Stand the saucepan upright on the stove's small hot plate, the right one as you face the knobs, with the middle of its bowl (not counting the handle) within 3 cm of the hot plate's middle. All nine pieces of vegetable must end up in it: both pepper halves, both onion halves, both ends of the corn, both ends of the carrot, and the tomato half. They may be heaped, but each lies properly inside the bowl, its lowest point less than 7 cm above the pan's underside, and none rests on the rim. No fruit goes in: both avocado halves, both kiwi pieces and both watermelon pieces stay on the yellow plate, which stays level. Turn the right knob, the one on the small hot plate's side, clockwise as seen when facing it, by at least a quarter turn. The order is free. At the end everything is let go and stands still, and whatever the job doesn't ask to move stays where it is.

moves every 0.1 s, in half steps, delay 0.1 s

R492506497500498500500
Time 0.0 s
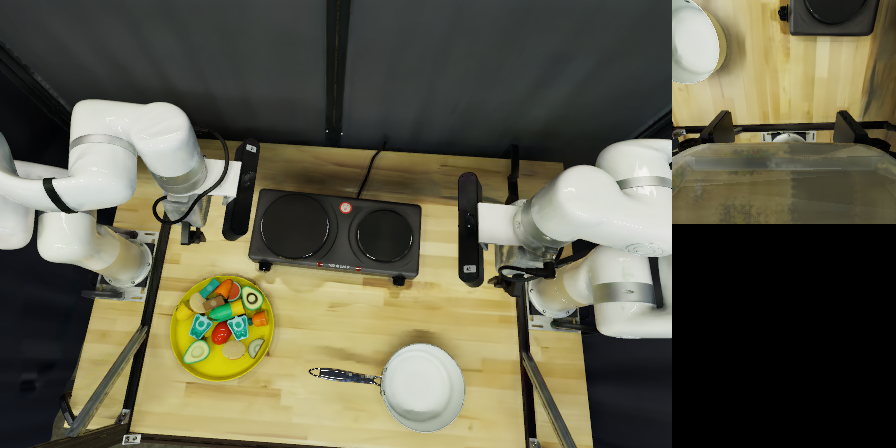C572 R576689296498600498490498401089 L440695317491599492506508599089

R468520483498490500500
R442544466494480499500
R422570452491472495500
R415594439493468493500
R413614425493466493500
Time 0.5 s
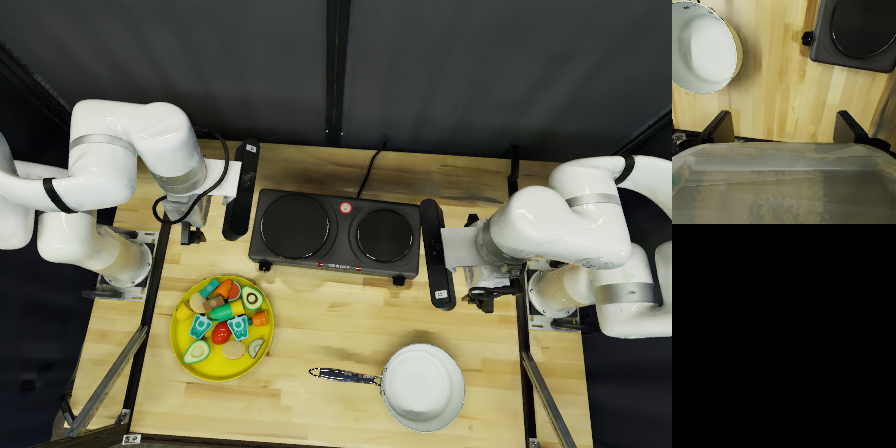C572 R559701286498600493510493401089 L440695317491599492506508599089

R422632416491464493500
R438644414493466493500
R459646418495470491500
R476640428497472492500
R490624443499478494500
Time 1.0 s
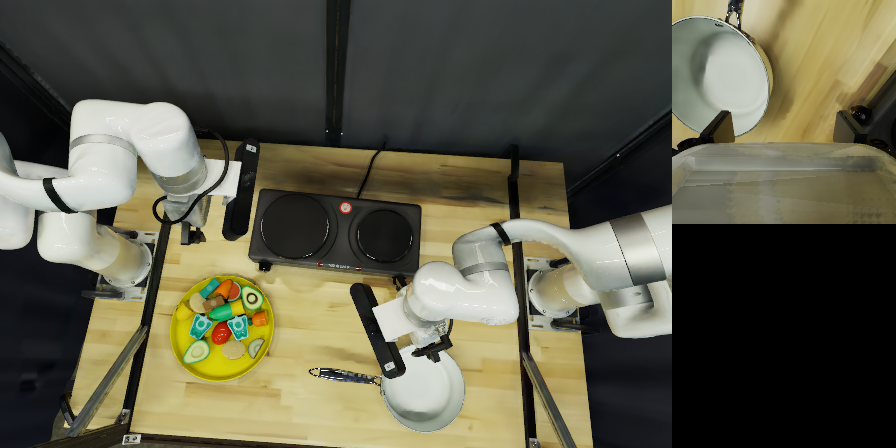C572 R542735265503599486540486409089 L440695317491599492506508599089

R501598458499484494500
R505560477500490496500
R505524491
R502506498
hold
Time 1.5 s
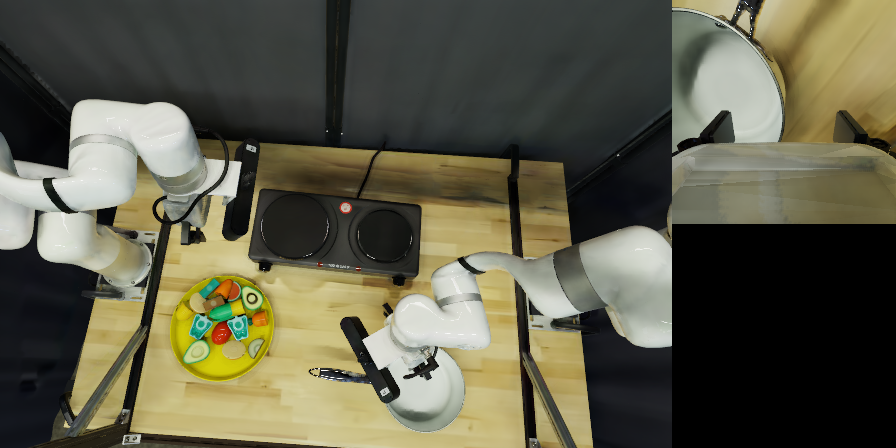C572 R542748259506599486546485413089 L440695317491599492506508599089

hold
hold
R500514498500500498460
R500524496500500498460
R504530496502500500460
R504530496502500500470
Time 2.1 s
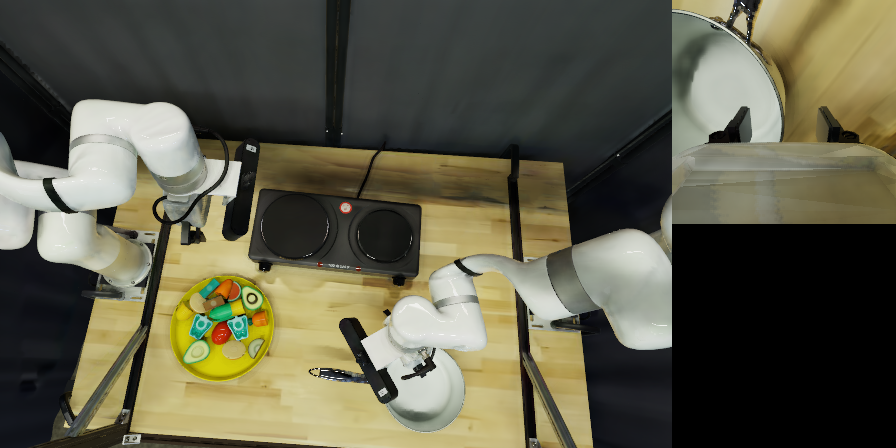C572 R541752258506599486546485413048 L440695317491599492506508599089

R506528497500500498482
R504522498500500498491
R504516498
R502510500
R502508500
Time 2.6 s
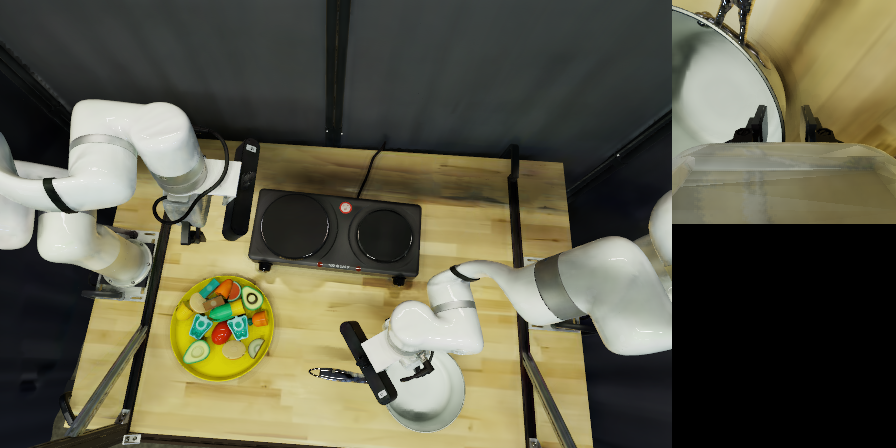C572 R542756257507599487546485413031 L440695317491599492506508599089

R502504500500500500470
R502502500500500500470
R500500500500500500481
hold
hold
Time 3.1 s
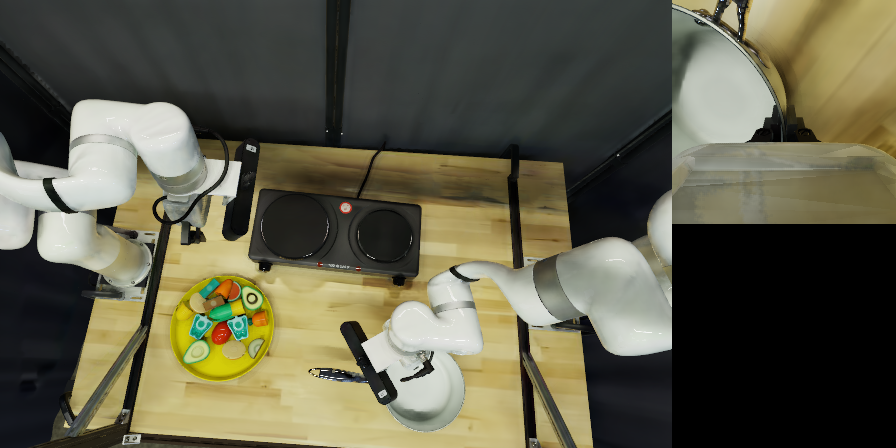C572 R542757257507599487546485413004 L440695317491599492506508599089

hold
R500496500
R500492500
R498480500
R496470498
R494466499
R496466498
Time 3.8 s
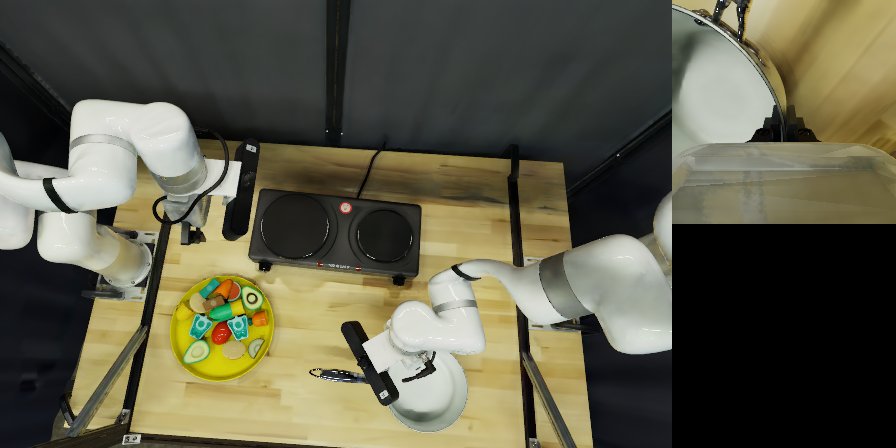C572 R543753257508599487546485413004 L440695317491599492506508599089

R496466500
R494466501
R494466499
R494474499
R494486499
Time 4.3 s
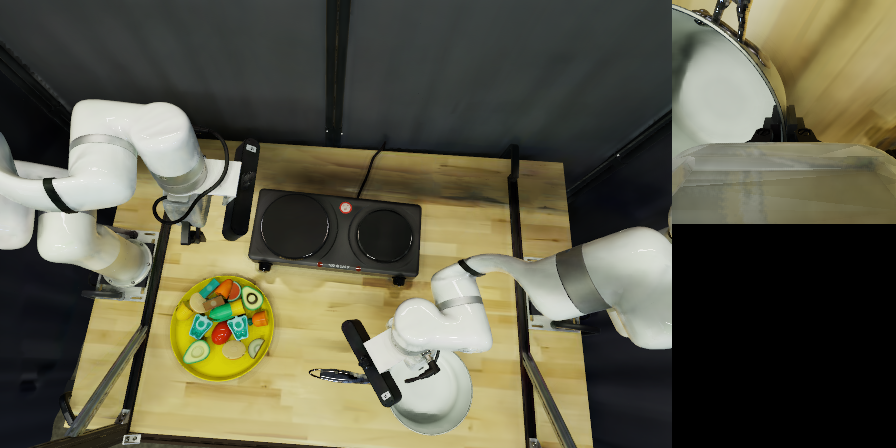C572 R543746257508599487546485413004 L440695317491599492506508599089

R496494500
R498496500
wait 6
R493498511500502500497
R480490540500512500497
R467482580500524500497
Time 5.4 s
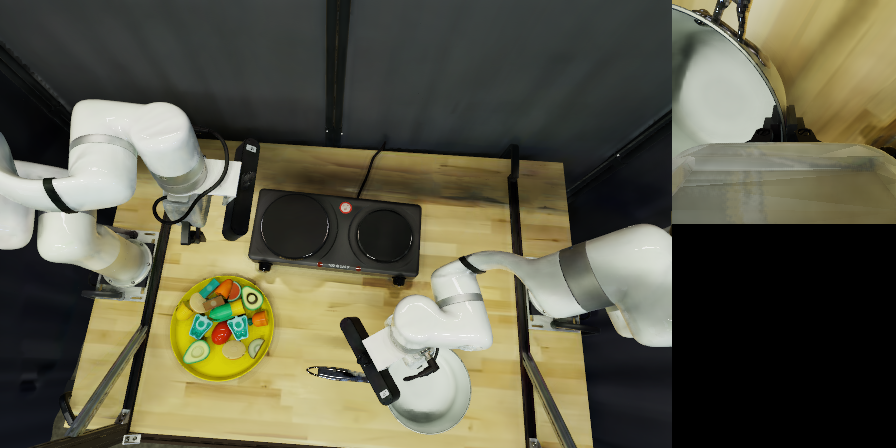C572 R540744264507599486540485410004 L440695317491599492506508599089

R457474620500532502497
R457466650500540502497
R467460673500546500497
R483458687500550502497
R501458691500550502497
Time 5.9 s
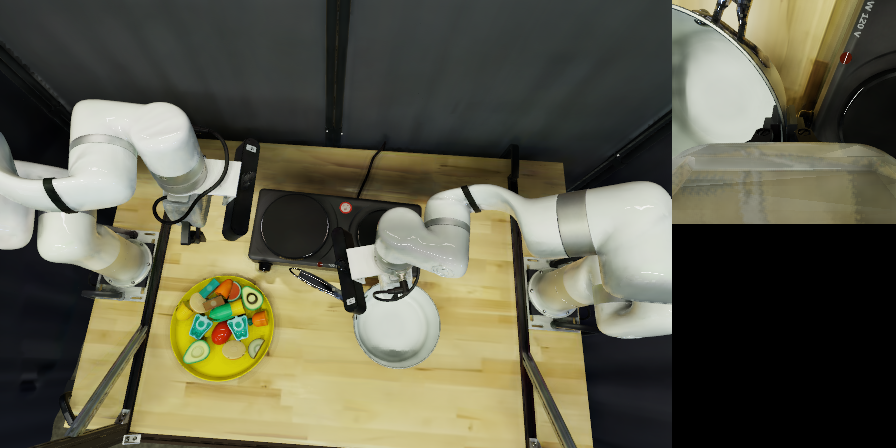C572 R532736302501599485506485401004 L440695317491599492506508599089

R521458685500546500497
R531460668500542502497
R538466641500538502497
R536474605500528500497
R523484560500516500497
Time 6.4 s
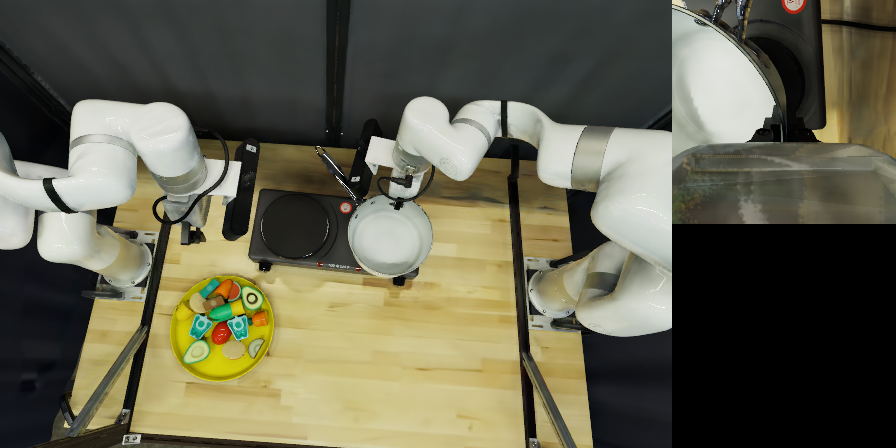C572 R541726343496599485470485406004 L440695317491599492506508599089

R508494521500506502497
hold
hold
hold
hold
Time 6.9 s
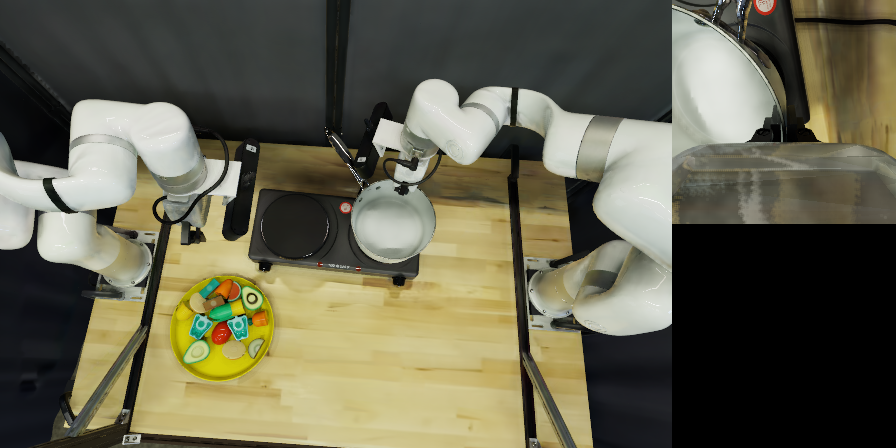C572 R542726345494599486468485407004 L440695317491599492506508599089

R498514500
R500526500
R502532498
R502530498
R502532498
R502532498
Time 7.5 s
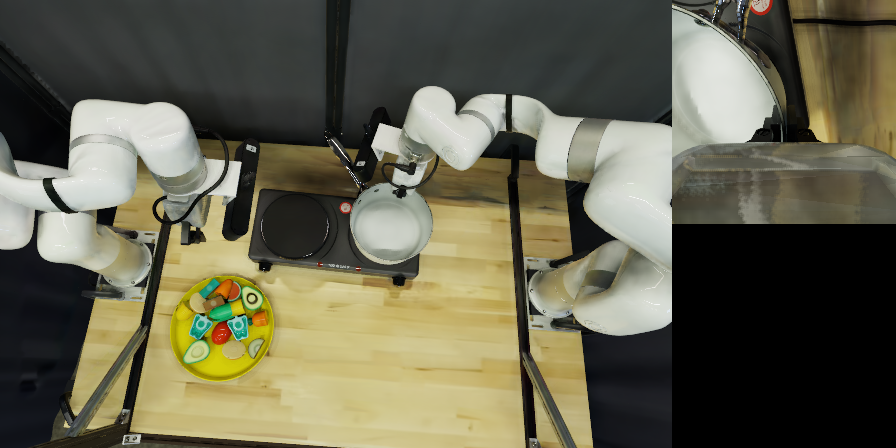C572 R542732346494599486468485407004 L440695317491599492506508599089

R502530498
R502518498
R502512498
R500512498
R502512498
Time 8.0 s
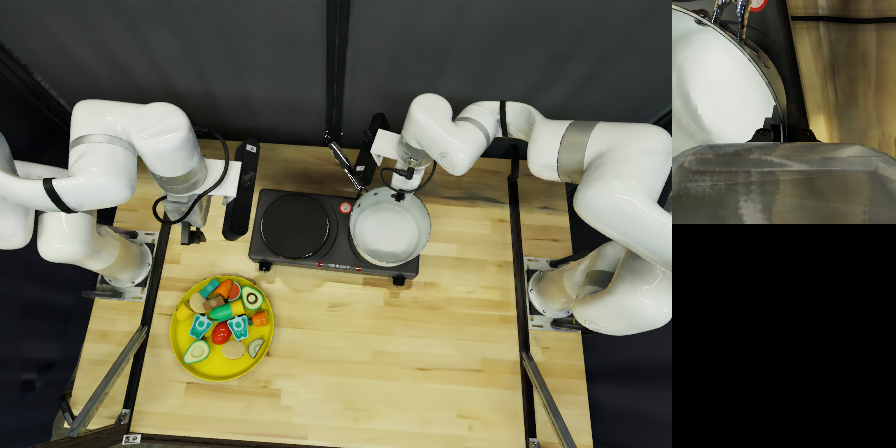C572 R542737345494599486468485407004 L440695317491599492506508599089

R502510498
R500506500
R500506498
R500504498500500498523
R500502500500500498523
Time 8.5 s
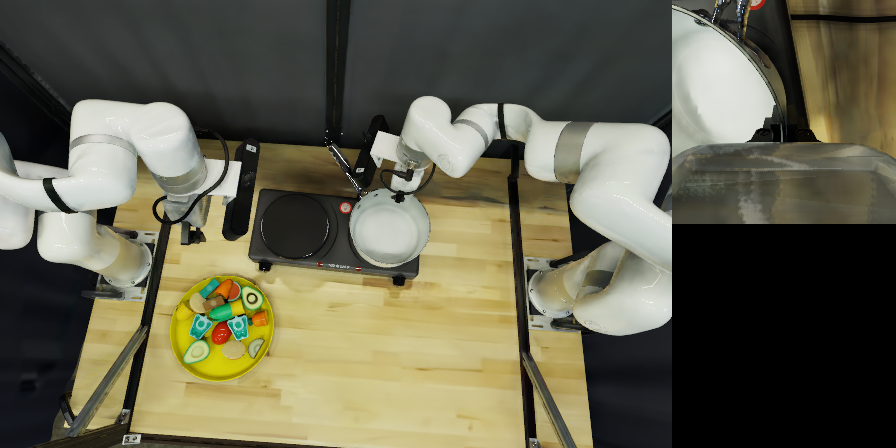C572 R542738345495599486468485407015 L440695317491599492506508599089

R500502500500500500518
R504506498500500500505
R502504498
hold
hold
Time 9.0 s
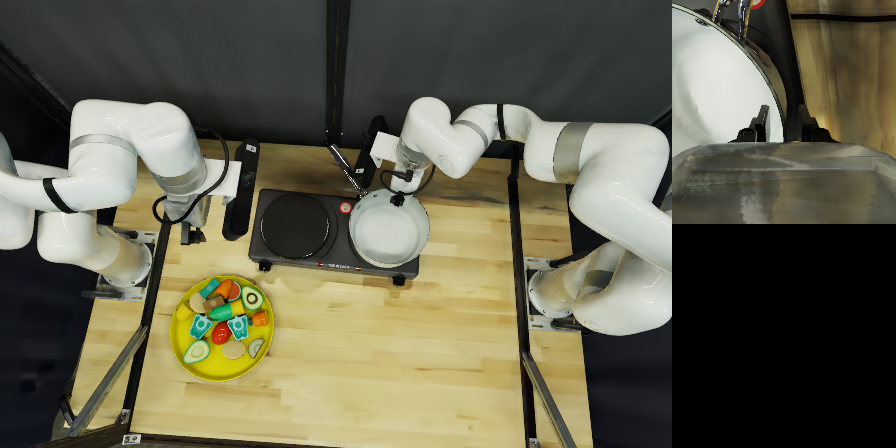C572 R542738345494599486468485407026 L440695317491599492506508599089

R502488502
R502476504
R499468506
R499470506
R501470506500500500520
R501470506500500500520
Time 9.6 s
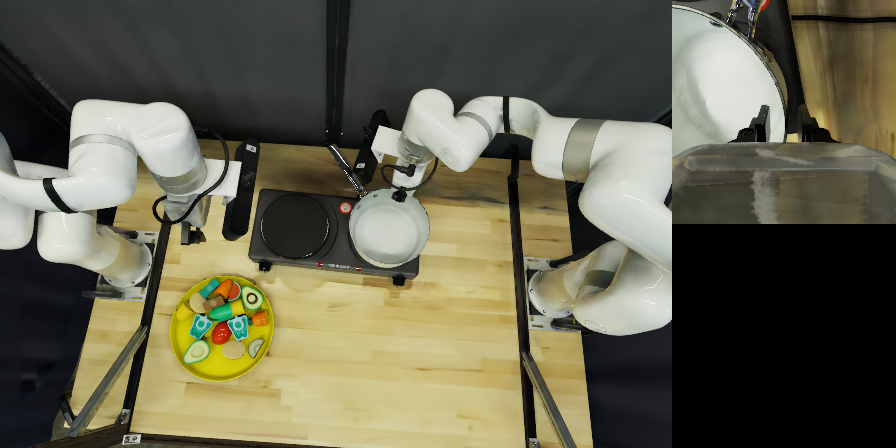C572 R543732346495599485468485407032 L440695317491599492506508599089

R499482506502500502514
R498494504
hold
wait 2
R501496488500494500500
R507484453502478500500
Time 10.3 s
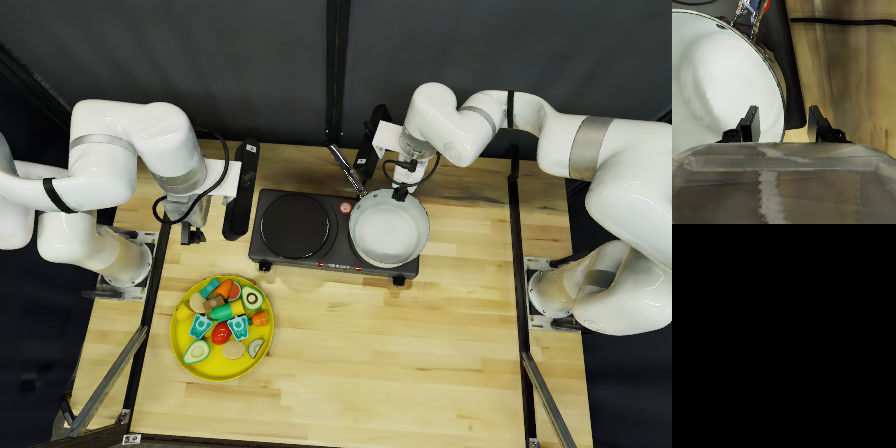C572 R543729346495599486469485406045 L440695317491599492506508599089

R516468410504456502500
R530458378507436505500
R548458358509422507500
R569462349509414505500
R587472357509410505500
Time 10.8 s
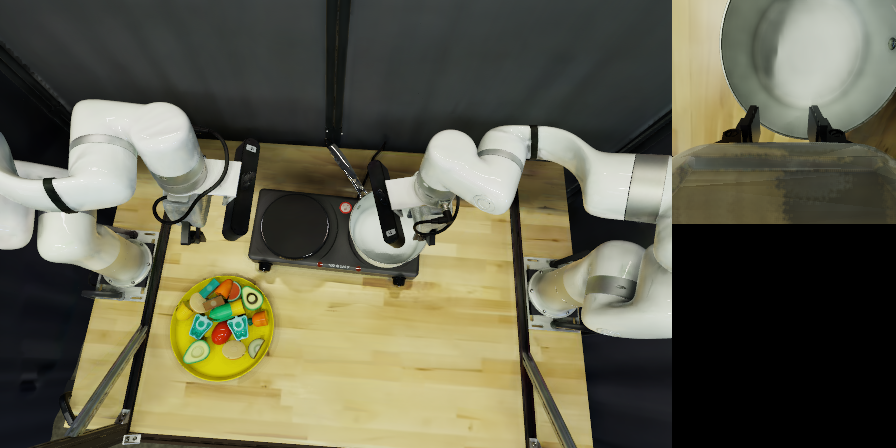C572 R553721313501600490532491406045 L440695317491599492506508599089

R596484374509408507500
R599496394509412507500
R591506417507422505500
R578514441505434506500
R558514461504452504500
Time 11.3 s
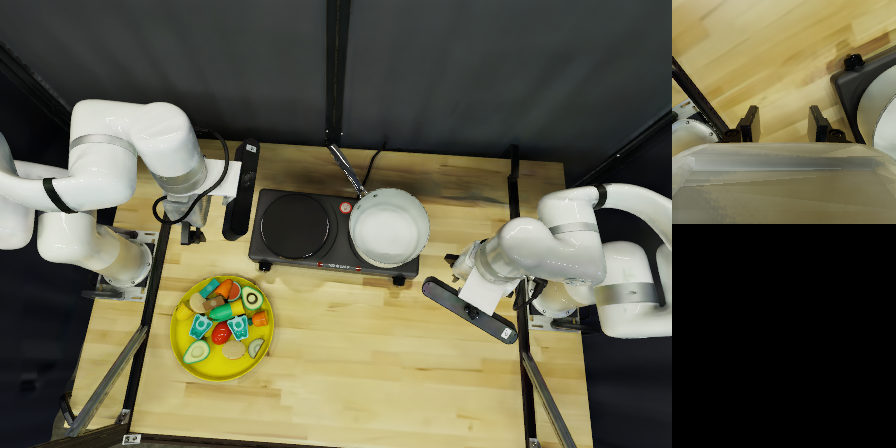C572 R577721288501600498590498456045 L440695317491599492506508599089

R534508480502472502500
R513504492500490502500
hold
hold
hold
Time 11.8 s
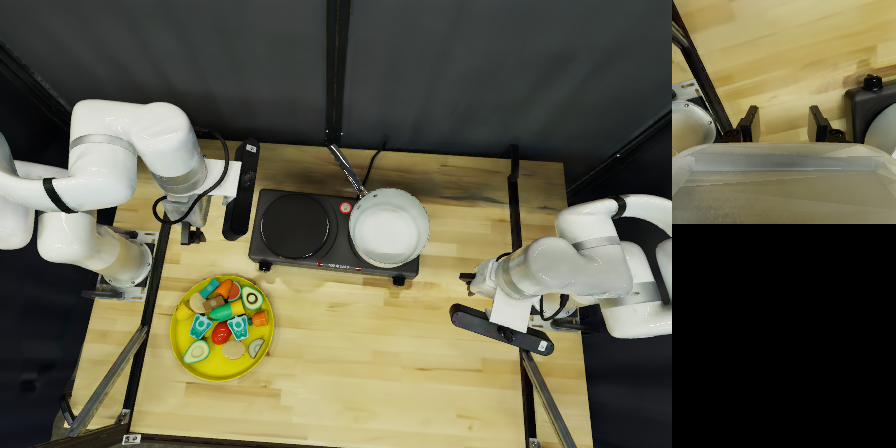C572 R581722285500600499594500467045 L440695317491599492506508599089

hold
L500506496
L496522484502496500500
L488544469504494500500
L479564456504494500500
L470580447506490499500
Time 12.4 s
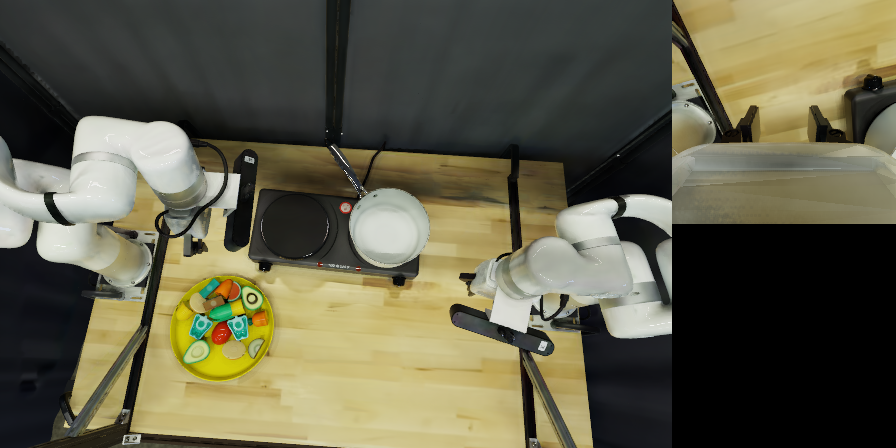C572 R581722285500600500594500467045 L438703311493600494501506600089

L461594444506490499500
L453606443506490497500
L444614446506490497500
L438616451504492498500
L435612459504490498500
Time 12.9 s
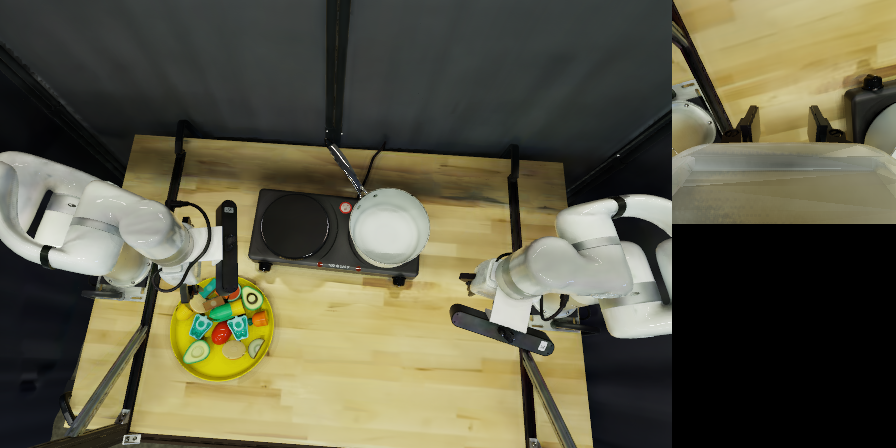C572 R581722285500600500594500467045 L427730296497600498489501599089

L436606467504490498500
L443594474502494498500
L450580484502496498500
L461560490500496498500
L475534497
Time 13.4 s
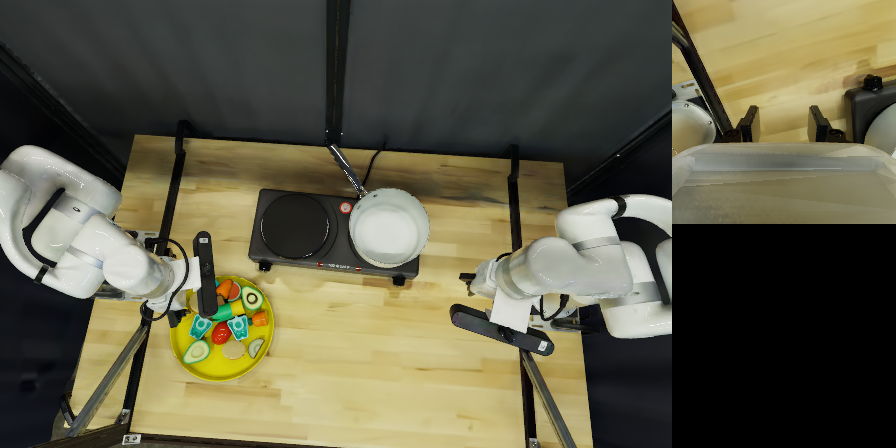C572 R581722285500600500594500467045 L414752290500600500481500598089

L492512499
hold
hold
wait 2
L499504490508500501493
L496506482514500502493
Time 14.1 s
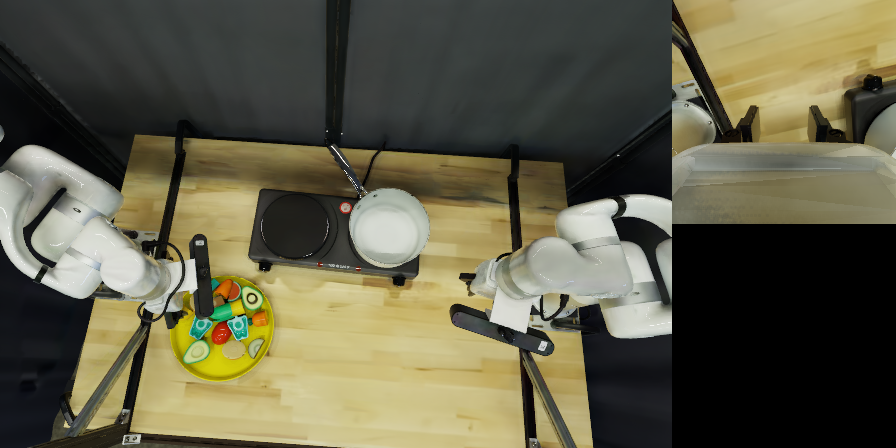C572 R581722285500600500594500467045 L413754288501600501480499598087

L492508481517502504487
L494508481517502504487
L494510481515502504487
L494510481515502504487
L494512483517502504489
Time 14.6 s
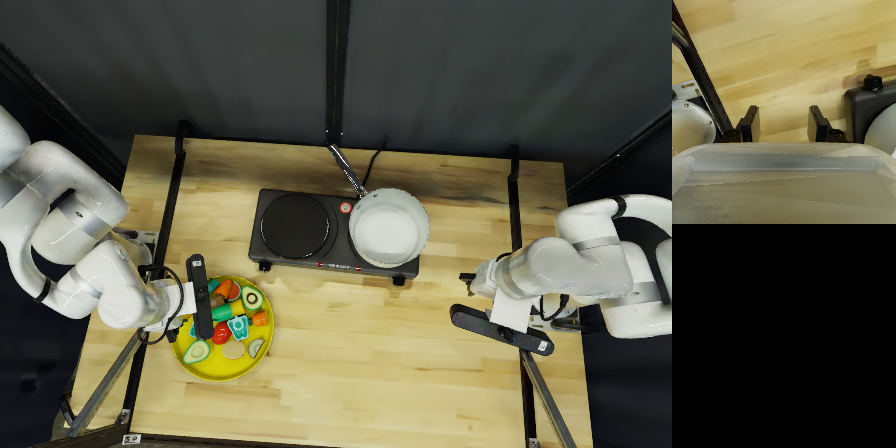C572 R581722285500600500594500467045 L411756283497598517481483597065

L494512483517500504493
L494516487517500504500
L495520491517502504500
L496524500510502503500
L499526506
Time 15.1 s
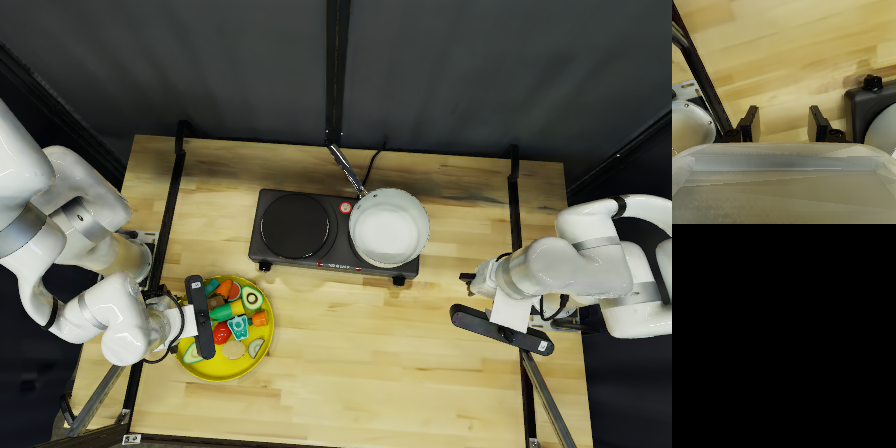C572 R581722285500600500594500467045 L411760280496596528482472594060

L497524510
L495522511
L497514506500500502493
L496506504500500502493
L498502502500498500487
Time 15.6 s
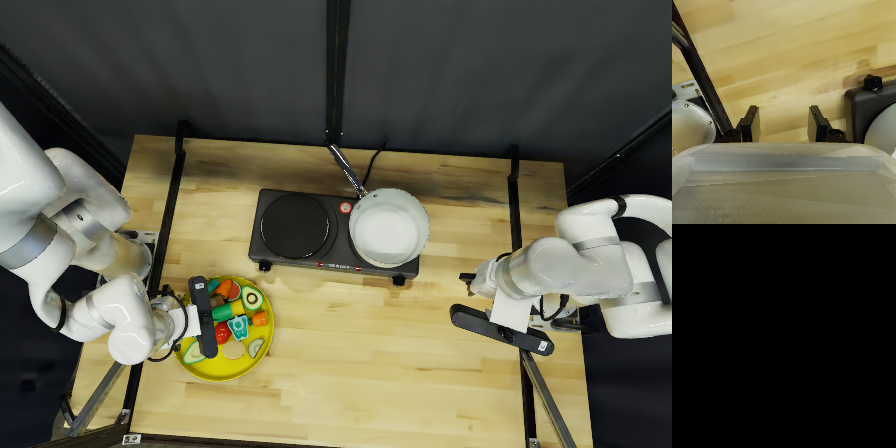C572 R581722285500600500594500467045 L410765281495596528482471594055

L500502502500500500487
L500500502500500500487
L500500500500500500487
L500488498500500500487
L500476498500500500493
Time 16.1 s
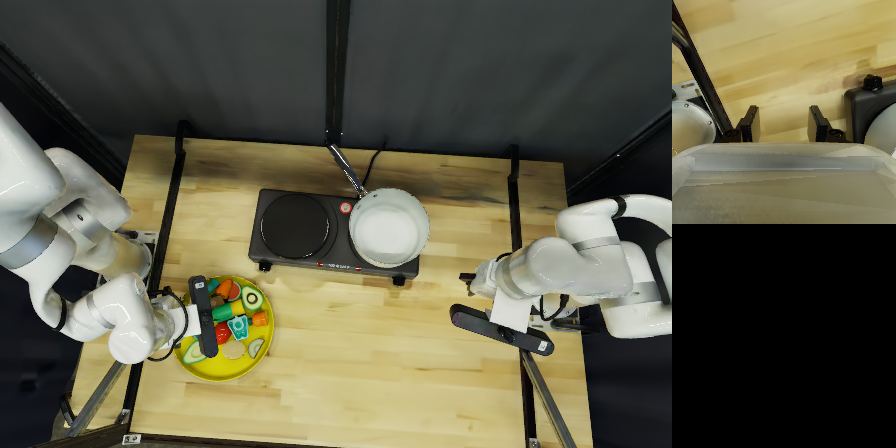C572 R581722285500600500594500467045 L410764282494596529482470594045

L505470493498500498493
L505470491498500498493
L503476492
L503476492
L503474494
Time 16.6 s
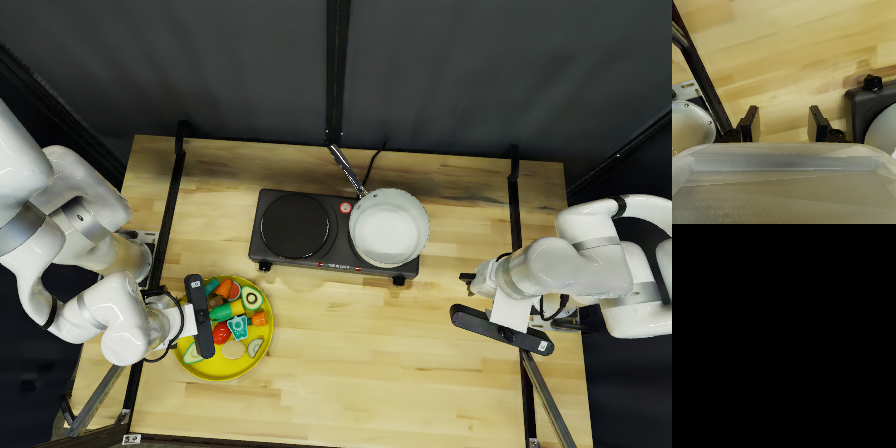C572 R581722285500600500594500467045 L410757281494596529482471594045

L505470491
L503470494
L503476494
L503488494
L502496498
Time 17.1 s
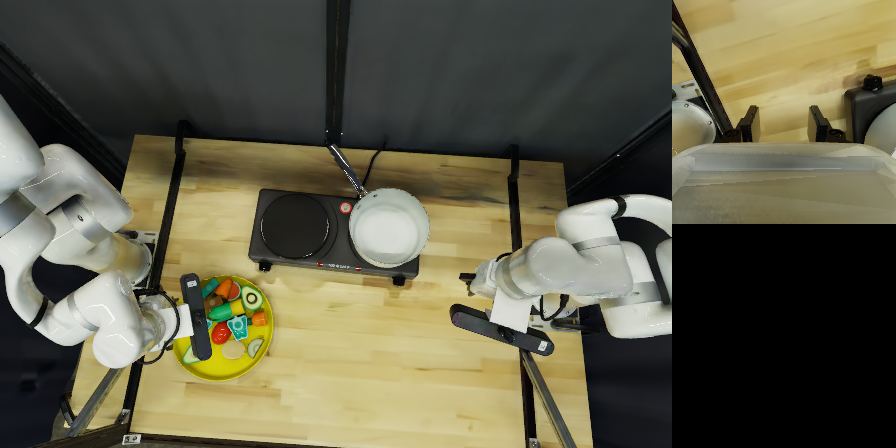C572 R581722285500600500594500467045 L410752280495596528482471594045

hold
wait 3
L509498495
L532488482496498498490
L565476467489496495490
L602466454485494492490
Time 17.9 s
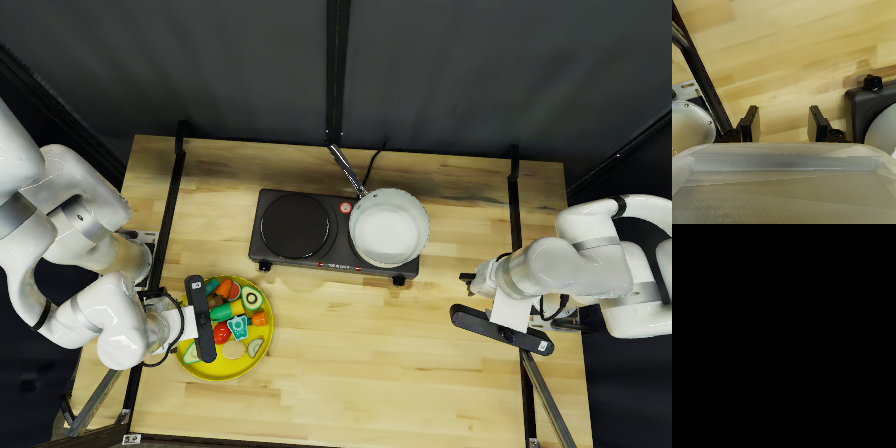C572 R581722285500600500594500467045 L418749276496597524480475595045

L634458453485492488490
L667452461482490484490
L695448478482490482490
L716446504485488478490
L733446534487488473490
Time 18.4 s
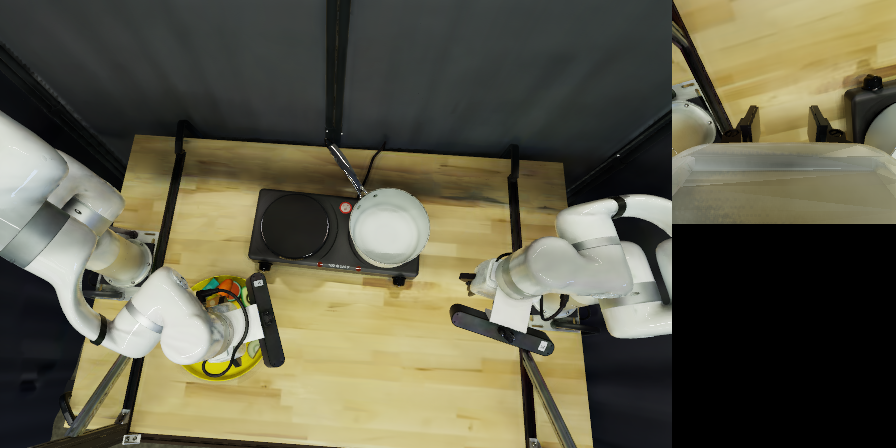C572 R581722285500600500594500467045 L464736269511599509470495595045

L737448566489490473490
L731452599493488473490
L715456625497488470490
L691464643501488472490
L662470653503488475490
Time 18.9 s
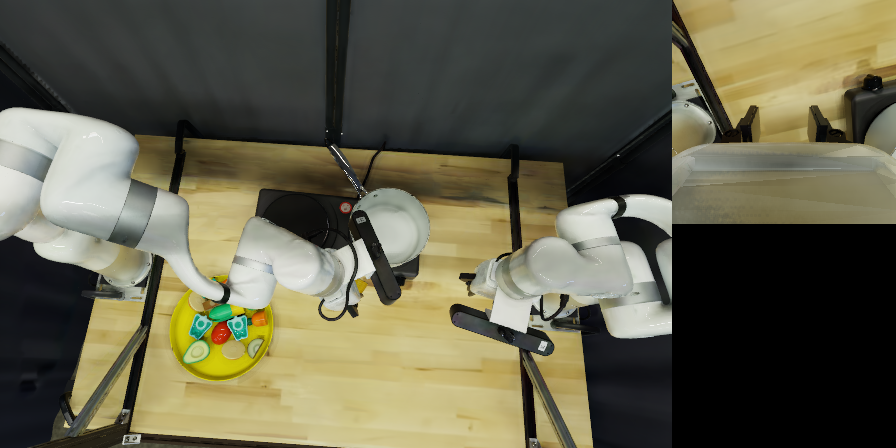C572 R581722285500600500594500467045 L522722297537593506463509592045

L630474648506490479490
L597480630506492483490
L568488599505494487490
L537494558503496492490
L515498522
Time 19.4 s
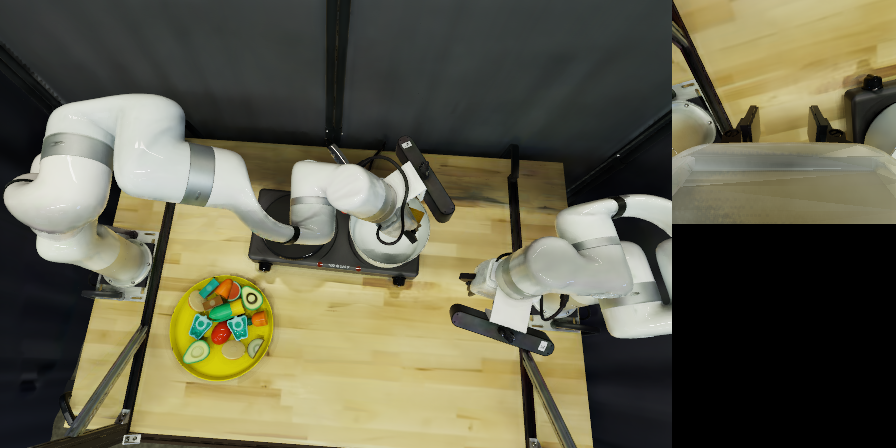C572 R581722285500600500594500467045 L545717327549586513458511590045

L502500504
hold
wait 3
L504536502
L509616505
L496684502
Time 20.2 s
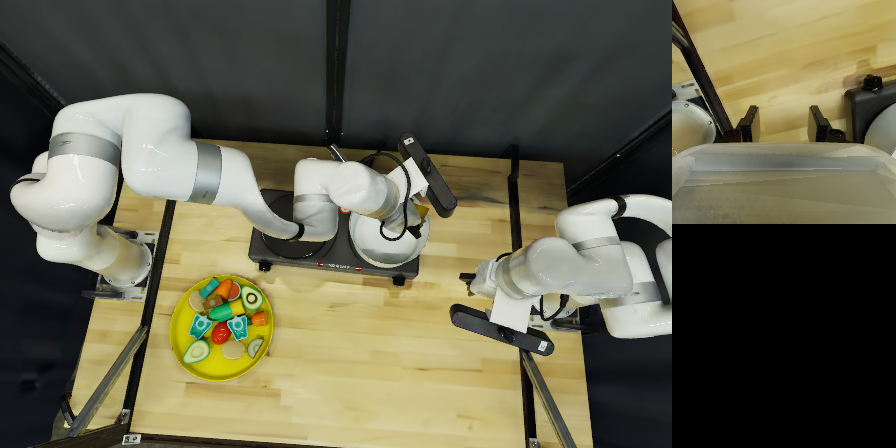C572 R581722285500600500594500467045 L548725328552584513459512590045

L481668496499500508490
L485580496499500506490
L498514500
hold
hold
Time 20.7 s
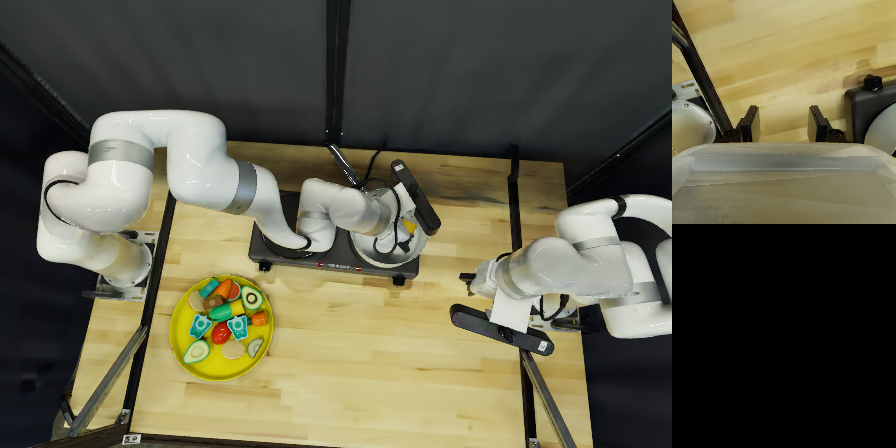C572 R581722285500600500594500467045 L546746328549586512458511590045

hold
L500498500500500500514
L500498500500500500512
L500498500500500500509
hold
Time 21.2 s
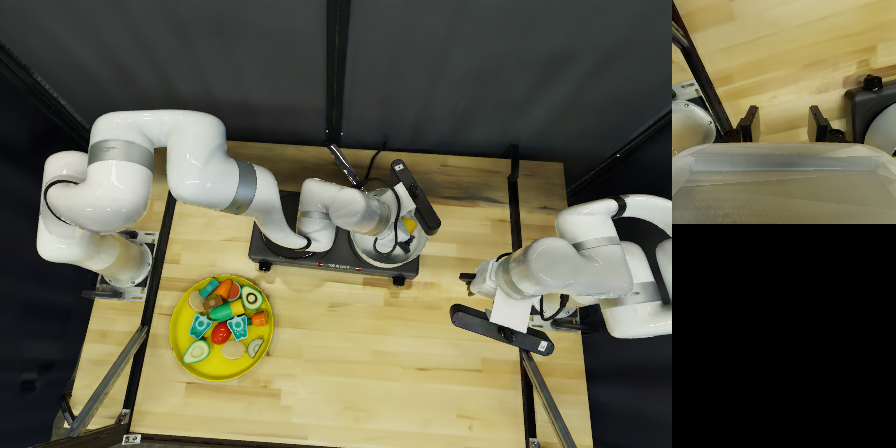C572 R581722285500600500594500467045 L546746328549586512458511590056

hold
hold
L502478502
L509428505502498500500
L513368507
L510334501
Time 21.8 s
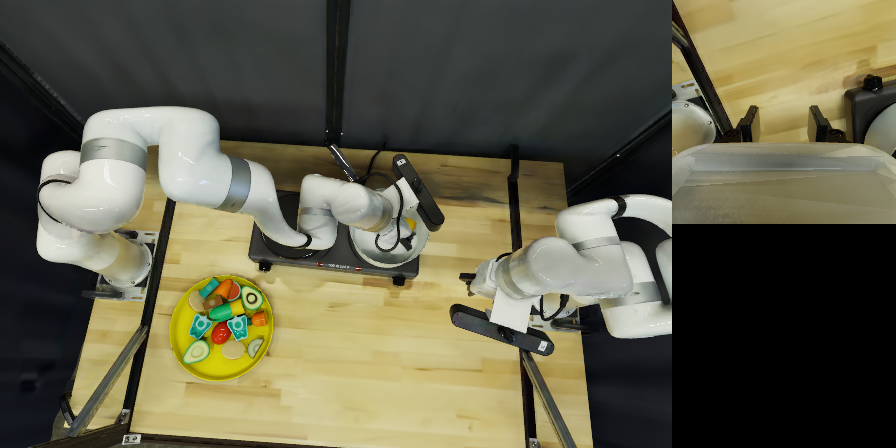C572 R581722285500600500594500467045 L546734329547587514457509590056

L501342494
L499392490500502496500
L500452496
L500492500
hold
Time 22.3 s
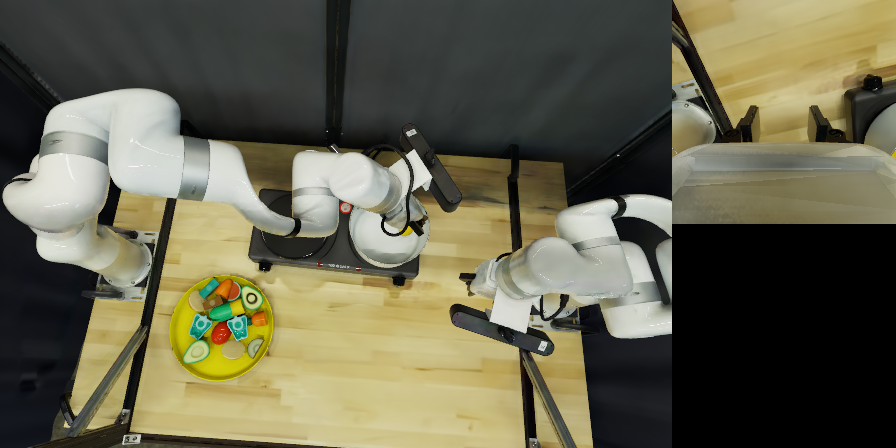C572 R581722285500600500594500467045 L546711328549586513458511590056

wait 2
L495506489498500502500
L483518460493498505500
L465532421489494507500
L443544392485492512500
L420556366482492518500
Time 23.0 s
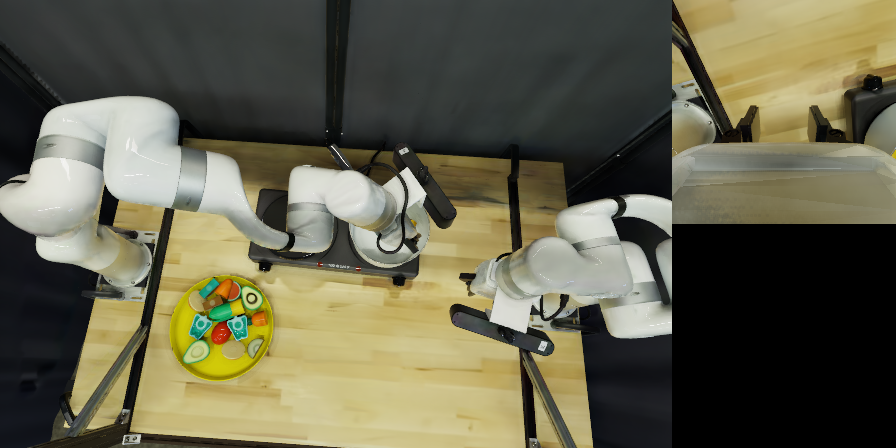C572 R581722285500600500594500467045 L539717312544590508453516587056

L397562353482488522500
L372568347485486524500
L350572352485484528500
L330574366489484529500
L318570384495482529500
